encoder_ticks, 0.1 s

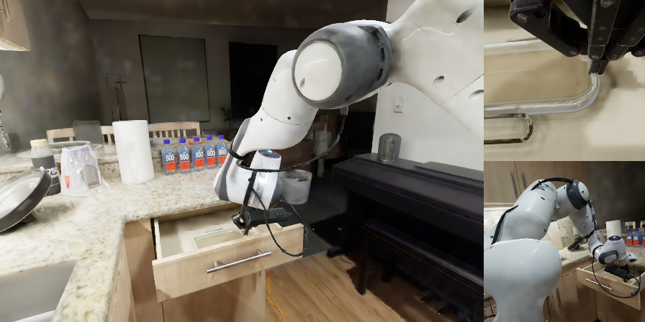R joints 24 47 -14 -105 53 170 -27, 701 76 -109, 38 6 -92, -9 -99 -11, 3. Camera 9 418 356, 87 -42 -25, -44 -90 -3
2324,2585,1885,855,2648,3981,1746,3

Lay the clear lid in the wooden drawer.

2326,2580,1884,848,2647,3979,1746,0
